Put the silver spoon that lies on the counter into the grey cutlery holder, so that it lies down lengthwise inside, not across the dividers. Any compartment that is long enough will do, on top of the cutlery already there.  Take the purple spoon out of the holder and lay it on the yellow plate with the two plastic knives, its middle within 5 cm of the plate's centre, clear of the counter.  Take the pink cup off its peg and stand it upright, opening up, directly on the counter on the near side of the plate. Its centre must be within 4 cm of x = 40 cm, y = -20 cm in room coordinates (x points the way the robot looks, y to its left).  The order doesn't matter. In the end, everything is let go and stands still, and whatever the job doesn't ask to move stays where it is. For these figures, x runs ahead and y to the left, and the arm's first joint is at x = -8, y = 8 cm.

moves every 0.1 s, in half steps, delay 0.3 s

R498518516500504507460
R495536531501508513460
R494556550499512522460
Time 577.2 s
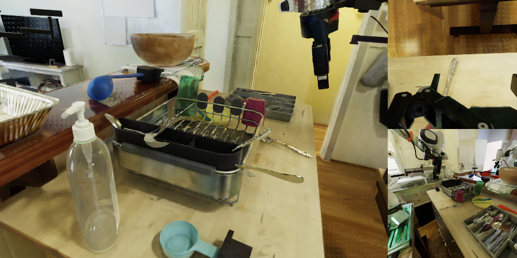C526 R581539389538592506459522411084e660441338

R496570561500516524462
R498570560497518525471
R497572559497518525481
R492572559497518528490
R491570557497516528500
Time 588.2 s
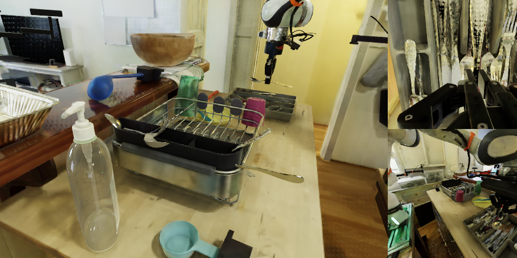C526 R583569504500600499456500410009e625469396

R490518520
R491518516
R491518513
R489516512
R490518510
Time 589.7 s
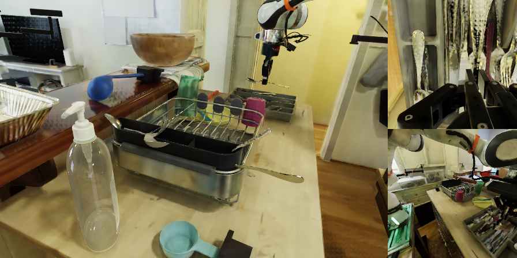C526 R582571509500600499459500409009e623475400

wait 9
R503522507
R503546517
R504570522
R503582530
R500582534
R496570536
R493550534
R489538532506498502492
R490532527506498502492
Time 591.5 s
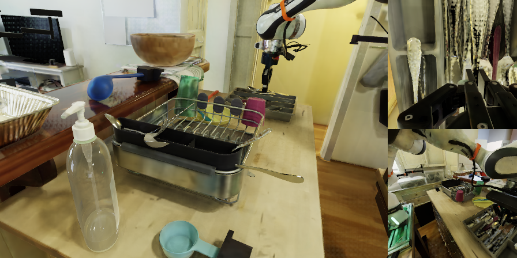C526 R584582509501600497458498409009e623479403

R491528526
R493528524
R493528524
R493528524
R493528524
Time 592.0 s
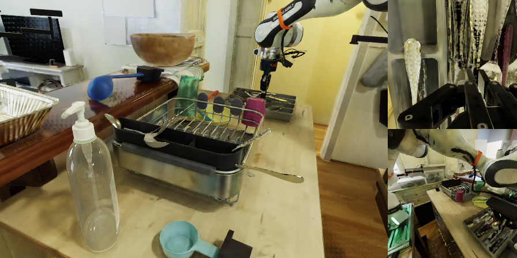C526 R584588510501600498458498409008e622482405

R493522524
R494516523
R494512523
R492510521
R492508521
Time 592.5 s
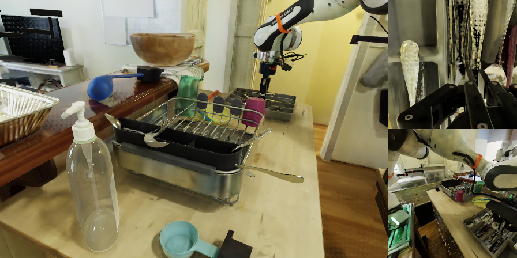C526 R584591511501600498458498409008e622484406

R492508521
R494508518
R495508514
R497506508
R499502504
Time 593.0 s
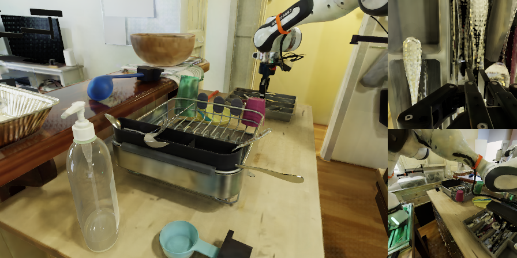C526 R583592512500600499458499409008e621485406

hold
hold
hold
hold
R500498497498500499514
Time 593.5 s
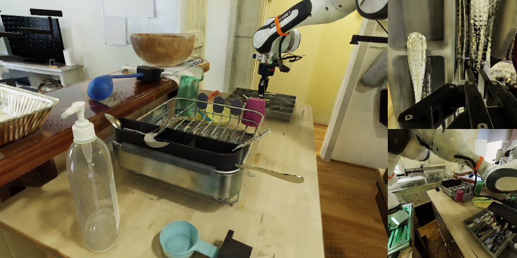C526 R583593514500600500459500409008e621487407

R500498497500500500514
R500498497498500499514
R501498498498500499505
R501476496
R502454494
R505444469
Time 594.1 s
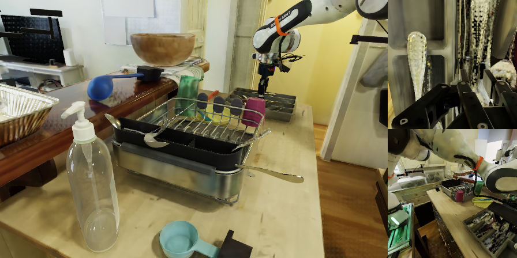C526 R582592514500600500459500409023e621486407

R509440443
R513452441
R516470423
R517486418
R518496420
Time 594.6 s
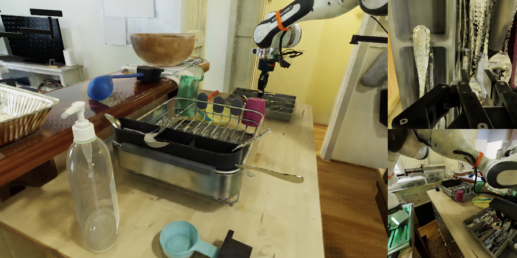C526 R581587514499600501459500409022e622484406

R518498427
R518496437
R518494444
R519492450
R517492453
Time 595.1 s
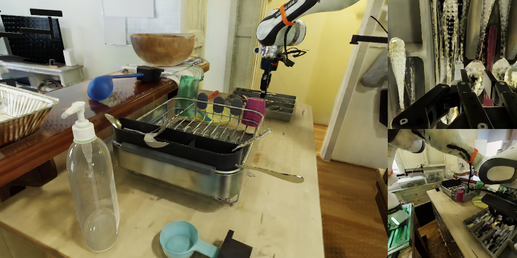C526 R582585505499600499459498409022e622476401

R517492456
R516492457
R516492460
R516492467
R515492472
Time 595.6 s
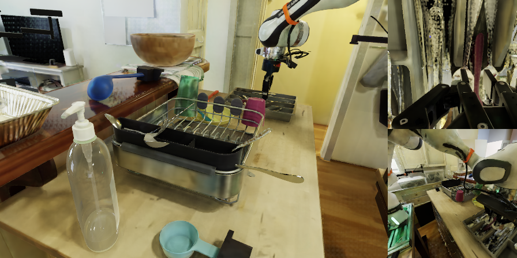C526 R582586499498600498460498409022e623472398

R515492476503502495500
R514492480503502495500
R514492480503502495500
R514492480
R513492482
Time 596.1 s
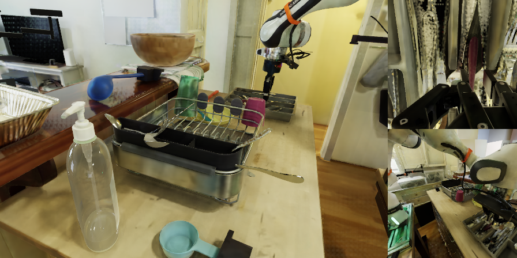C526 R583586497498600498460498409022e623471396

R510494485
R509498491
R507500497
R505504503
R502504504
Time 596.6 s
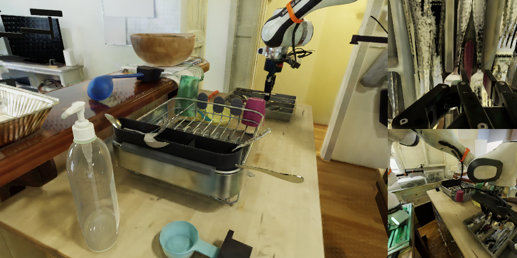C526 R583584495500600500459499409022e624468394

R499504504
R497502505
R497502505
R497502505
R497502505
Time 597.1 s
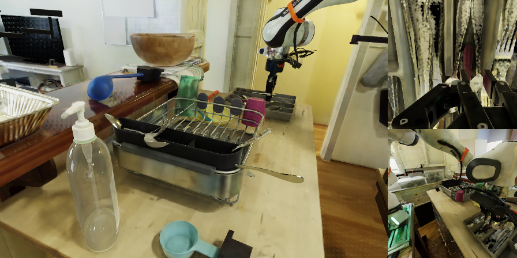C526 R584584494500600500459500409022e624468394

R498502506
R498502506
R498502506
R498502506
R498502506
R499502504
R500504503
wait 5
